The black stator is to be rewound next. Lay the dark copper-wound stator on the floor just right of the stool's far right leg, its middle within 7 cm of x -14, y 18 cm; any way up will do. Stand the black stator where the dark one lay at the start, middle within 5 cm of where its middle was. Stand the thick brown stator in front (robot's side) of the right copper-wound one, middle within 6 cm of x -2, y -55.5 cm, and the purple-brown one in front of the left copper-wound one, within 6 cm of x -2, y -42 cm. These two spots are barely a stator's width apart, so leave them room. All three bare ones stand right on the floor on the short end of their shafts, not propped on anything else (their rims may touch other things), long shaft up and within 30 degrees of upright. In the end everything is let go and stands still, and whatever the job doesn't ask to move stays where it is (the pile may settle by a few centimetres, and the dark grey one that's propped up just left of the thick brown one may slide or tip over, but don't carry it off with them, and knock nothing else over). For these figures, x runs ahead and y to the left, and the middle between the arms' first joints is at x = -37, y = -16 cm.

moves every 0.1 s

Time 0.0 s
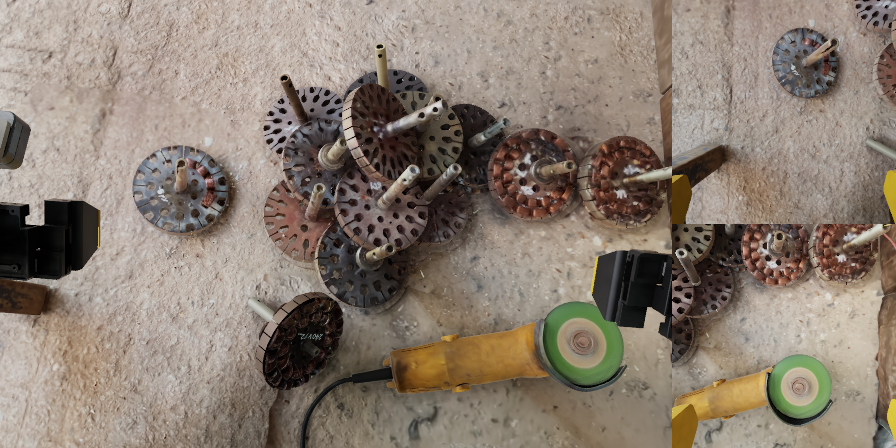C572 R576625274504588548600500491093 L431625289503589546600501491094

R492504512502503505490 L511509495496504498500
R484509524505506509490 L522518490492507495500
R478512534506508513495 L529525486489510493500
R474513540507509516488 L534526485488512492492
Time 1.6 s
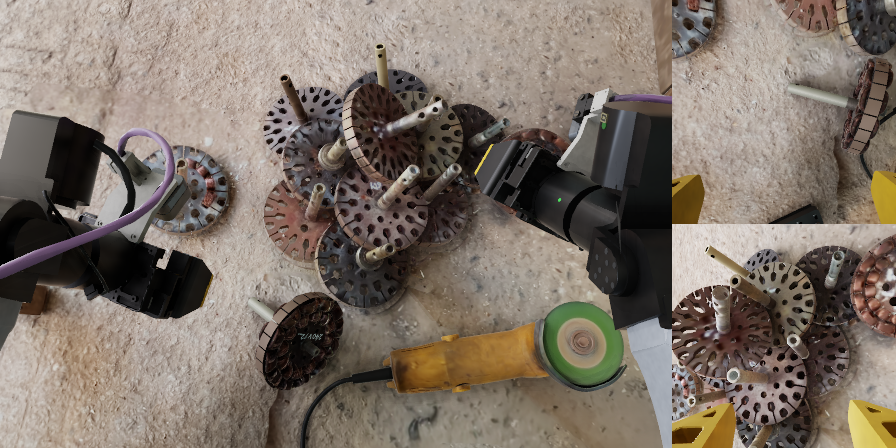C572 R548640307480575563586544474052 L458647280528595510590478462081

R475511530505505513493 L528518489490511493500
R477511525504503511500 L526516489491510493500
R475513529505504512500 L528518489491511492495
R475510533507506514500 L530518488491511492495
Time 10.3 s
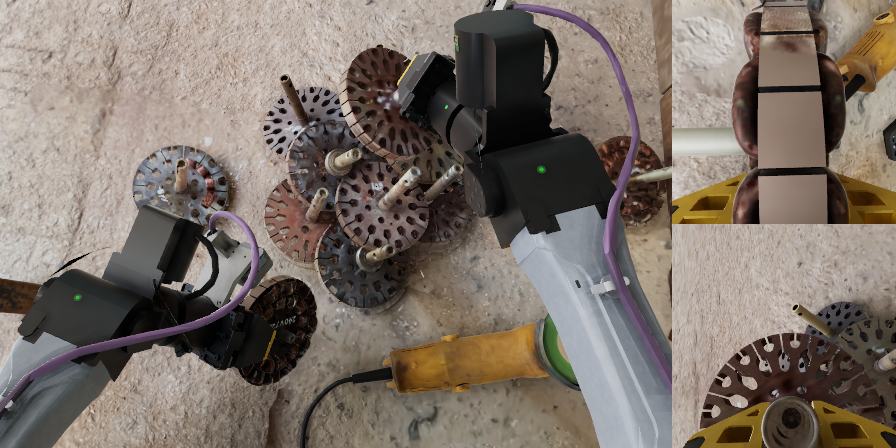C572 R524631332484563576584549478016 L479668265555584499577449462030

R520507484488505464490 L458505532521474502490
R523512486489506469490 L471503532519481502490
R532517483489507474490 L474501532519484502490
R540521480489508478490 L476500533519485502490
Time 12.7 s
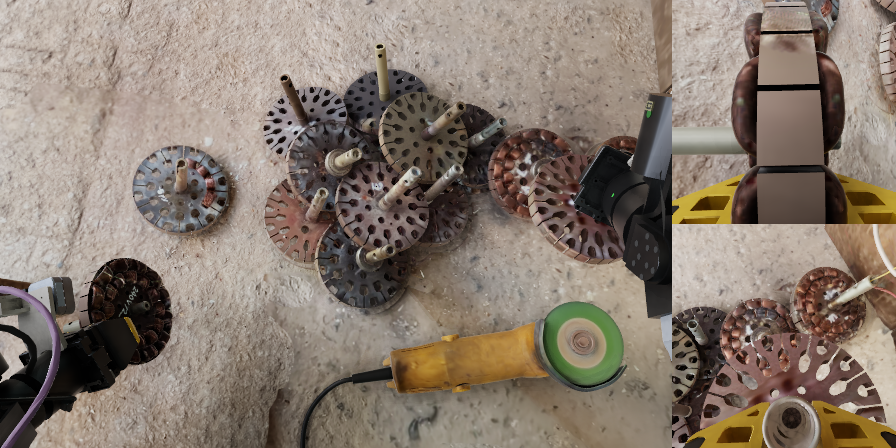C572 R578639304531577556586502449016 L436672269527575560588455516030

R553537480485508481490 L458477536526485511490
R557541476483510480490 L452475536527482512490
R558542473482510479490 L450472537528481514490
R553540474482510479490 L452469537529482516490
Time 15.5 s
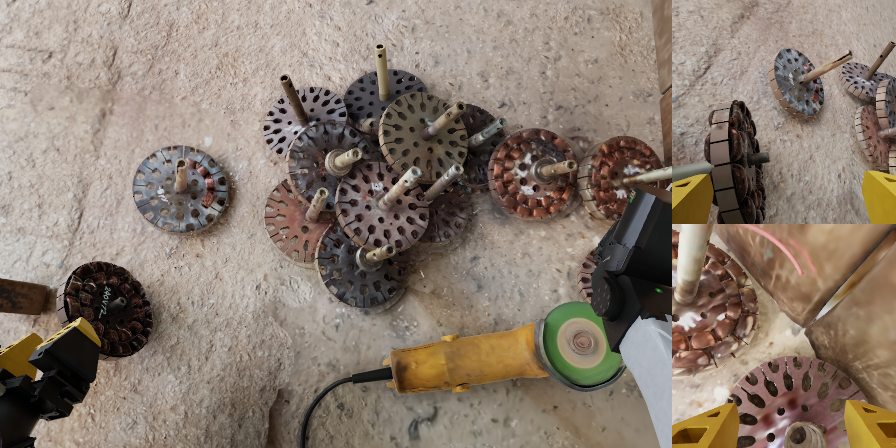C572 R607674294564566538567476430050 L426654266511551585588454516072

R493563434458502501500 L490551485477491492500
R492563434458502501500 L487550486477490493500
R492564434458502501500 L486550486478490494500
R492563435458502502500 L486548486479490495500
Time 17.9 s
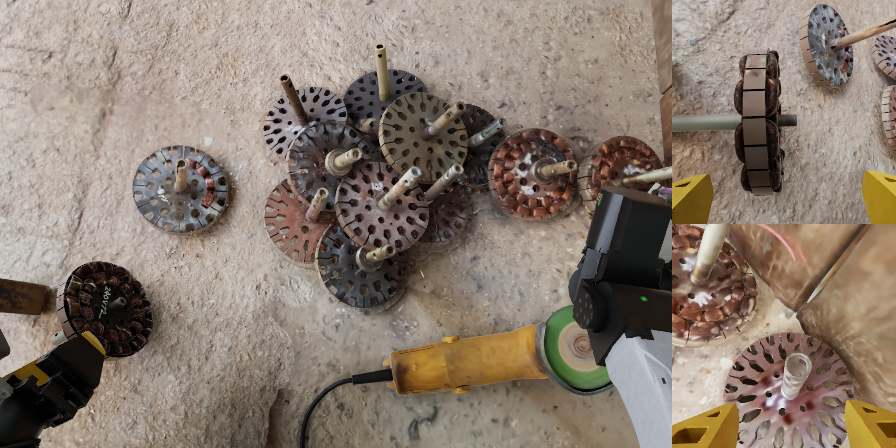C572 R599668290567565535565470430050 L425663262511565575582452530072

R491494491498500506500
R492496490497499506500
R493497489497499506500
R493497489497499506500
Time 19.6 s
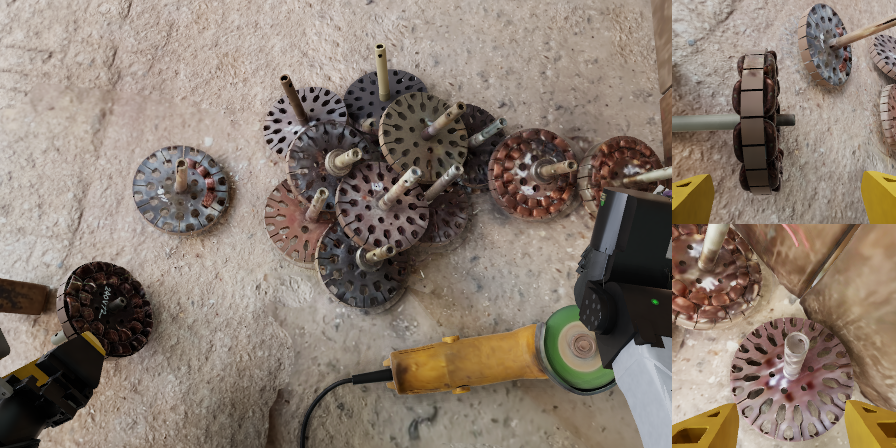C572 R595665288562571535568474432050 L425662262512565575583452529069

R464500510498490512500 L509487501500514507500
R458501509498488514500 L510488502500515509494
R455502507496488514500 L510491503500515509494
R451503506495487515500 L510490504500515510500
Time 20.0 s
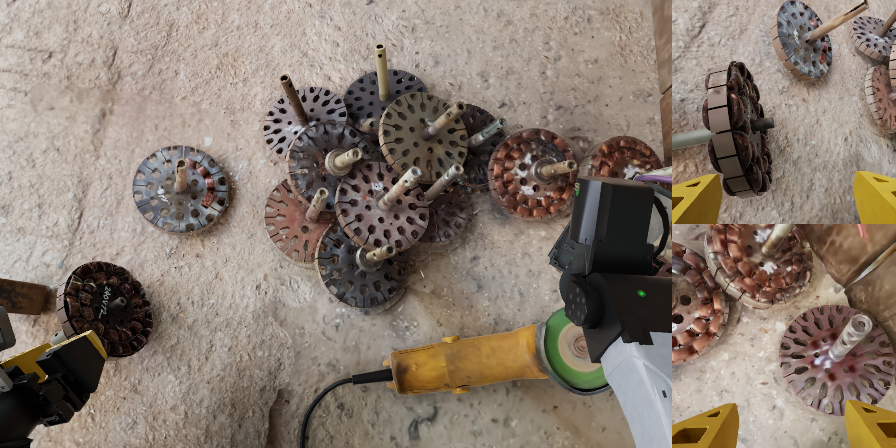C572 R585663291551576540577481439050 L428658263517565574589458516063

R463503504496490512500 L505494503500510508500
R464504504496491511500 L503495504499509508500
R461505504495490511500 L504497506499509509500
R452502507495488512500 L506494508499511511500
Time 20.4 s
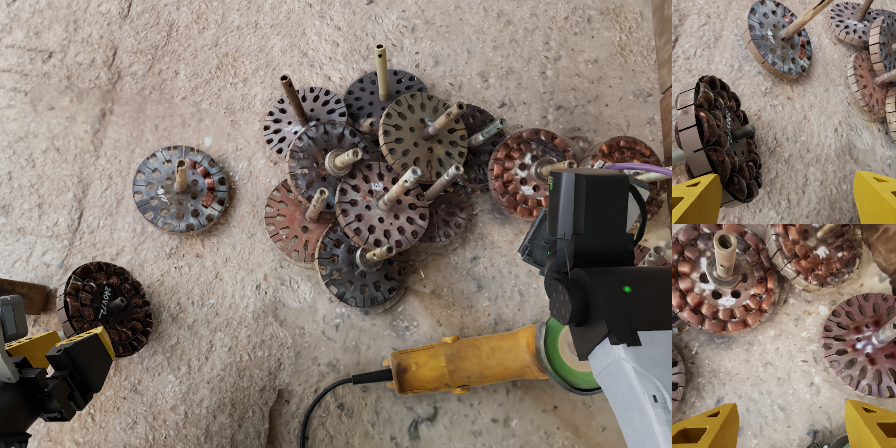C572 R571660293536581545585490449050 L432654265525566571593464501063

R462504506495491510500 L501496507500507510500
R463506505495491510500 L498495509500505510492
R461507505494490511500 L498495511501505510492
R453504507495488512500 L502493513502508511500
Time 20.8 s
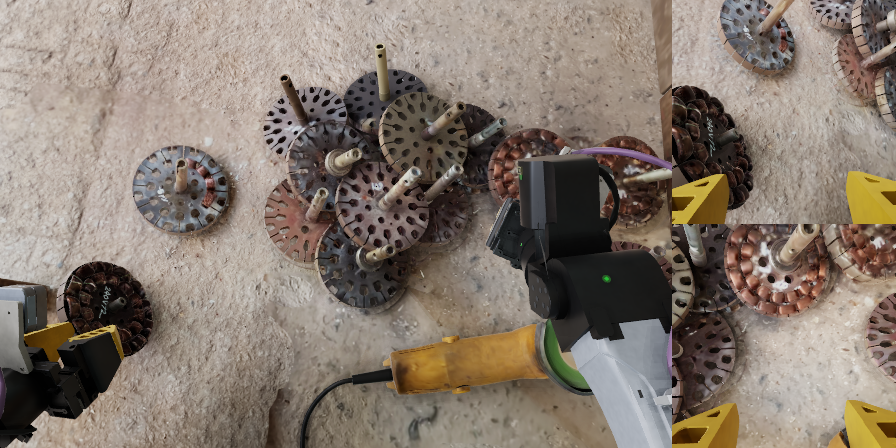C572 R559658296524585547591498458050 L436653267530568567594468490055

R463505506495490510500 L498494512502504509500
R464504508496490509500 L500493515503506511500
R462504510496489509500 L504491518503509513500
R466504510497490508500 L503491517504508512500
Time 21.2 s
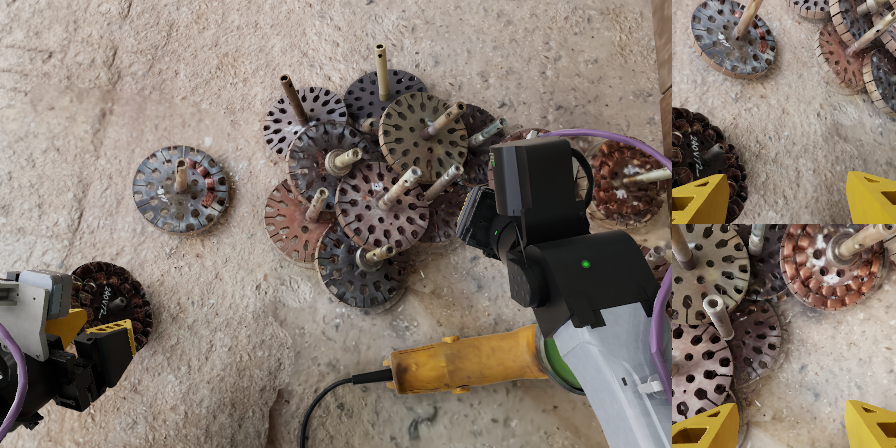C572 R549655299513586549594505467050 L441651269535570562594475476055

R462504512497488509500 L502490518504507512492
R460505513497487511500 L501491519504507512492
R456505516497485512500 L505490520505510512500
R454508518497483513500 L507490520505511513500
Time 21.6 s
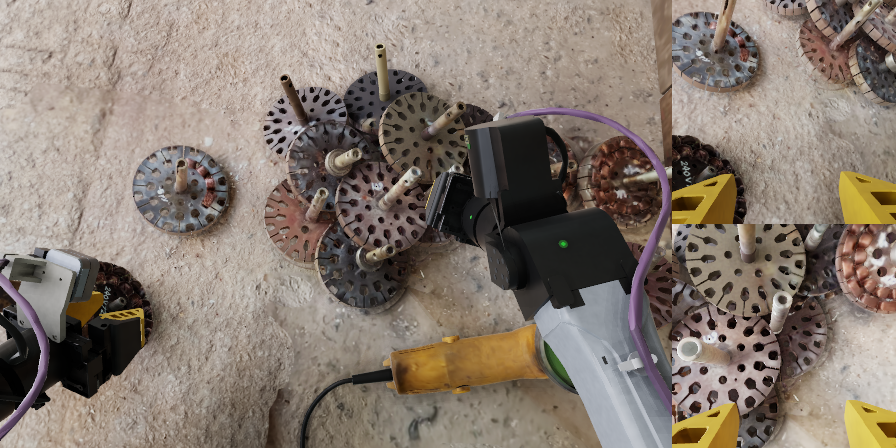C572 R540653302501587550596513475050 L445649272538572558591479465048

R456509520498483513500 L507490519505512513500
R462510519498483512500 L506489518505511513500
R469512517499484511500 L506490518505510513500
R475513516499486510500 L506491516505510512500
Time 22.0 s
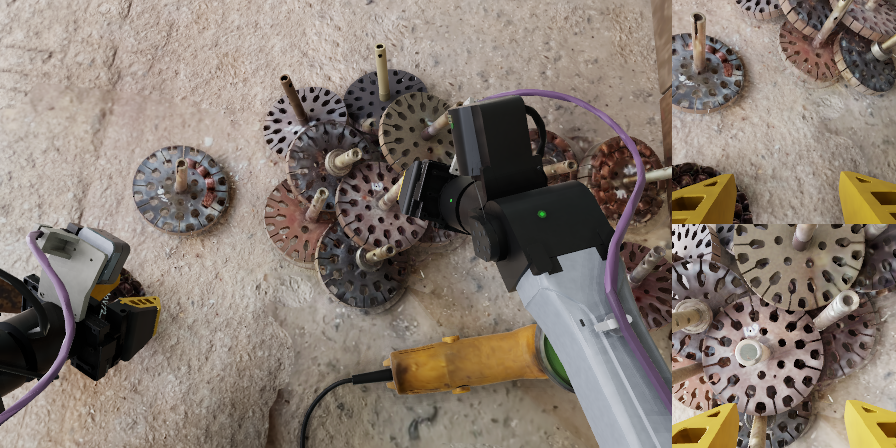C572 R530655306485588546596524485050 L451646276542575551585487449048

R480513515500488508500 L505492514505509511500
R482511514500489507500 L502493512504506510500
R487508512501492505500 L501495510504505509500
R491506511502493503500 L501496508503504508500
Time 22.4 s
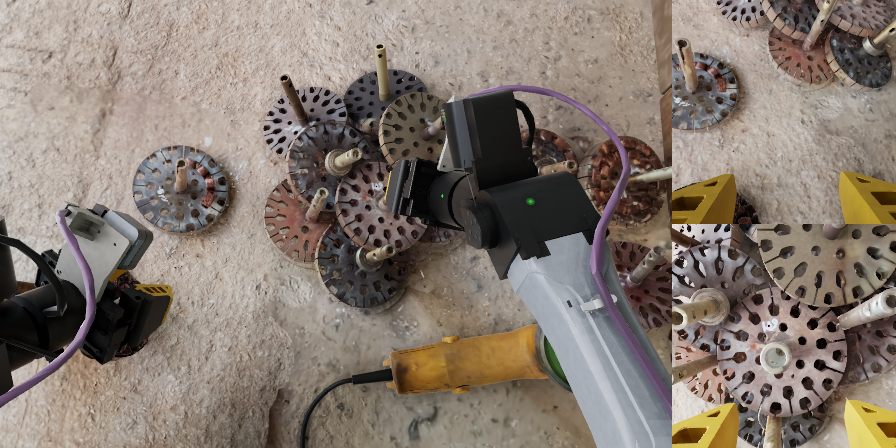C572 R526657307478588543595528490050 L454644279542577548580492441048

R494505510502495502500 L500495507503503507500
R495505510502495502500 L500496507503503506500
R495505509502495502500 L500497506502502506500
R495505509502496502500 L500498504502502505500
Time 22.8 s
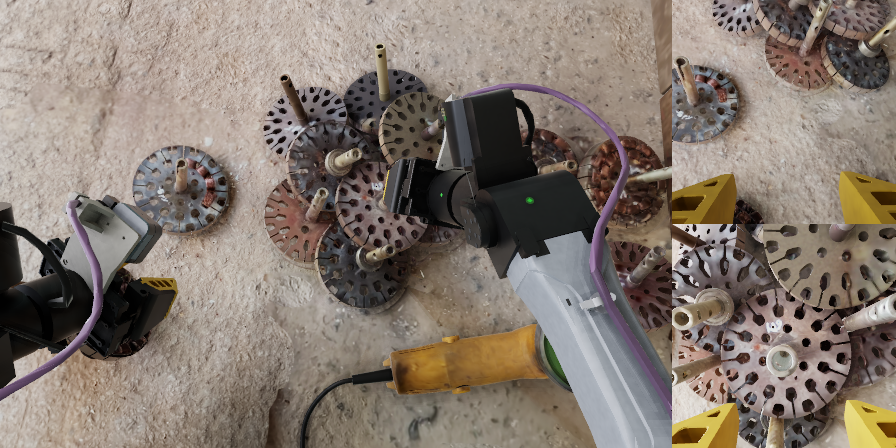C572 R526658308477587543595529492050 L455642281543577547577495437048

R496505508502496501500 L498499503501500505500
R498503505 L496501502501499504500
R499502503 L495502502501498504500
L495502502501498504500
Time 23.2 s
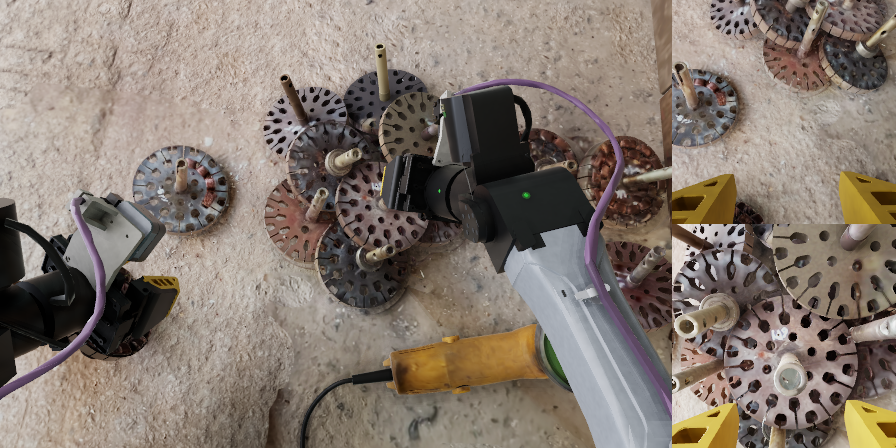C572 R525658310475586544595530496050 L456642281543577547577496436048

L495502502501498504500
R500502499 L496501501501499504500
R501502498 L497501501
R501502498 L498500501
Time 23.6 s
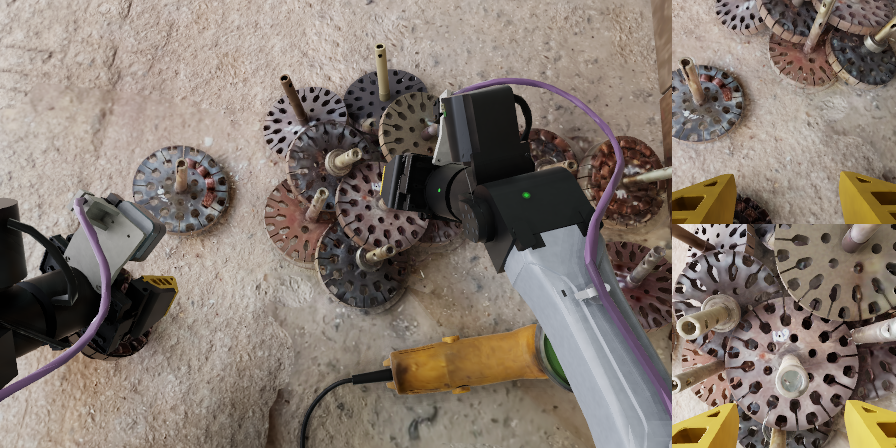C572 R525658310474586544595530496050 L455643281540578548577499437048

R501502499
R501502498
R500502498
R501502499
R501502499
R500502499
R500502498
R501502499
R501502499
R501502499
R500501499
R501501499
R501501499
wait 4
R498508502
R497515506500501500500
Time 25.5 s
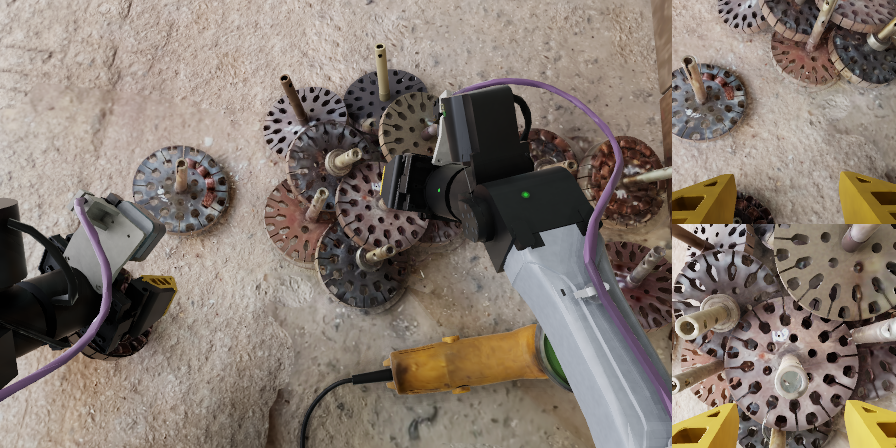C572 R525659310475586543595530496050 L454643281539578548578499437048

R495522510501501500492
R492524515503501501492
R490519517504500501489
R489514518505500501493
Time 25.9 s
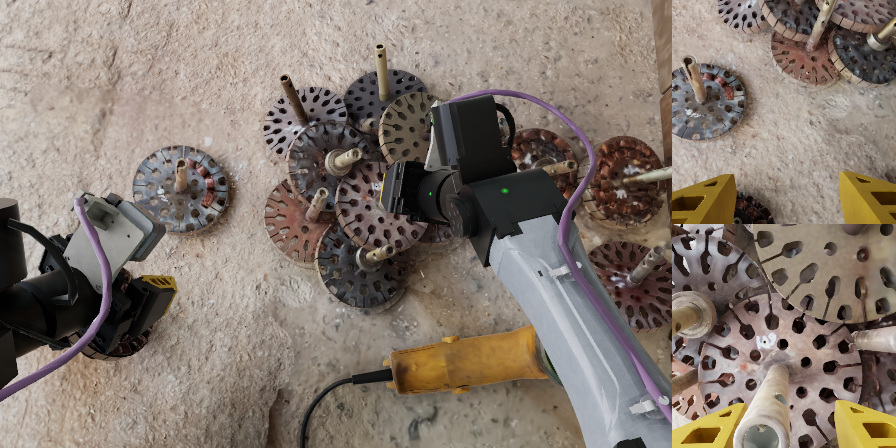C572 R524668312475588541595529495038 L454643281539578548578499437048

R491507516505501501491
R492504513505501501494
R493501509504501501495
R495501507504501501500
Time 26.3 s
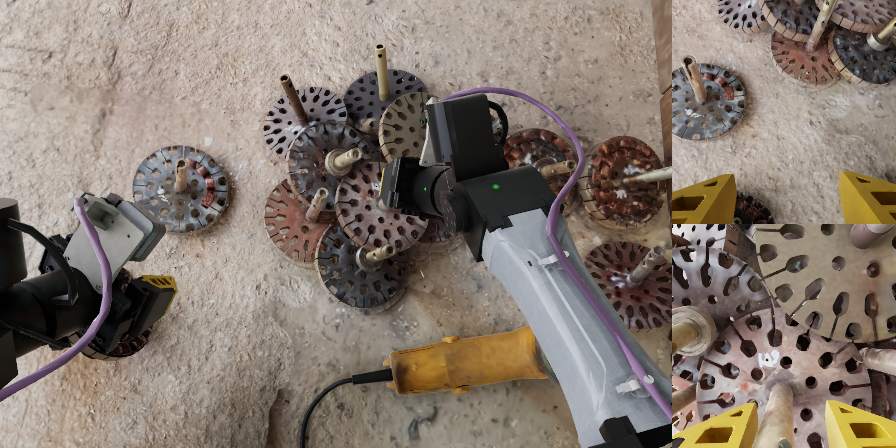C572 R523670314474587543595530495030 L454643281539578548578499437048

R495500505503500500500
R496500504
R496499504
R496499504
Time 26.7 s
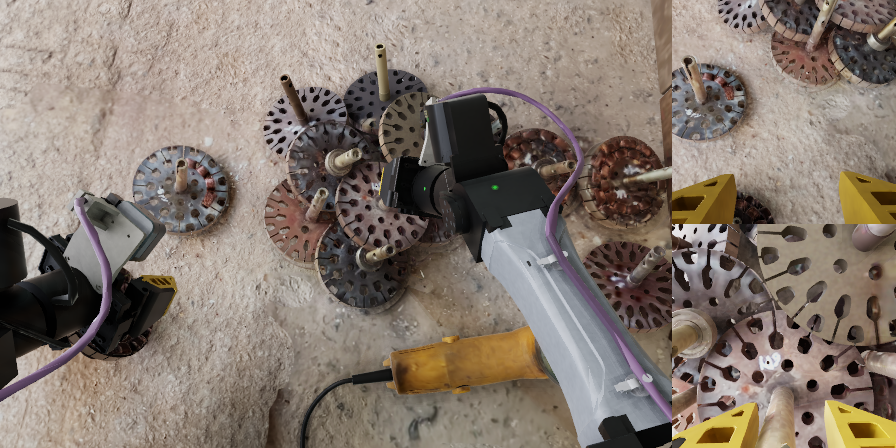C572 R523670315474586543595531496029 L454643281539578548578499437048

R496499503502501500471
R497499503502501500471
R503500501501502499486
R502500501500501499485
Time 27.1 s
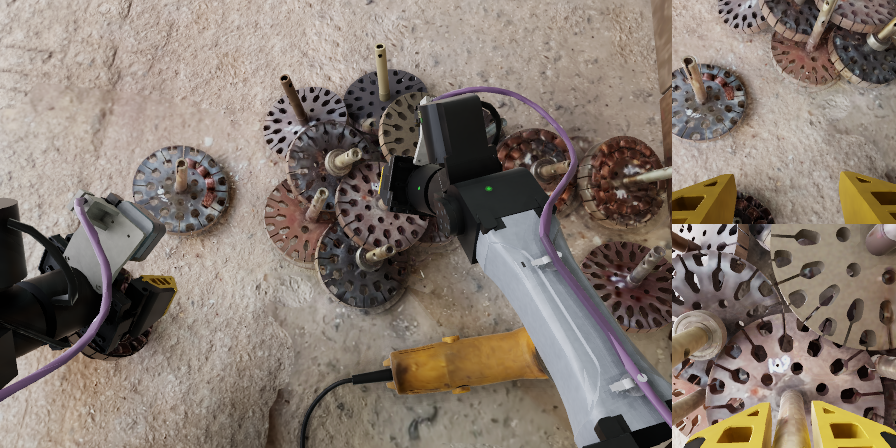C572 R521670315473585545595531497016 L454643281540578548578499437048

R503500501500501499485
R502500501
R502500501
R500490499502501500490
R499480498505501501490
R498470496507501502490
R497461495509500503490
R497461495509500503490
R497462496508499503490
